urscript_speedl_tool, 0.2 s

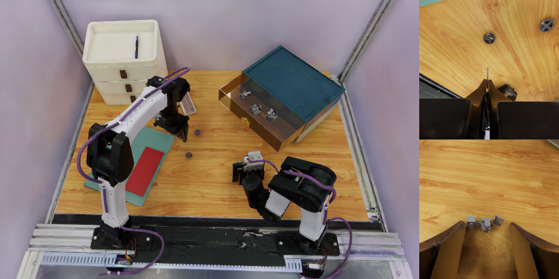R 120 937 439, -14 25 96, 99 -1 14, 61. L -105 832 494, 0 100 1, 53 -1 85, 1. Camera 957, -1 86 51, 100 1 0

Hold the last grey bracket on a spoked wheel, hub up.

speedl(in_tool([0.002, -0.001, 0.000, -0.01, 0.00, 0.01]), a=5) # right
rq_move(69) # right
speedl(in_tool([0.000, 0.000, 0.000, 0.00, 0.00, 0.00]), a=5) # left
rq_move(255) # left
